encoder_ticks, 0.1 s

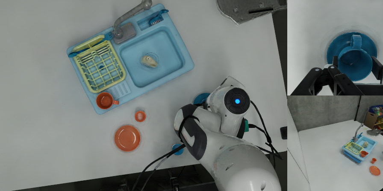R joints -33 42 1 -123 -5 164 -26, 461 -277 40, 0 1 -100, 0 100 1, 58. Camera 459 -38 1154, 7 -1 -100, -17 -99 0
1674,2523,2059,648,1995,3917,1748,58

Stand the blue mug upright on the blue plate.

1677,2517,2057,643,1997,3915,1753,19
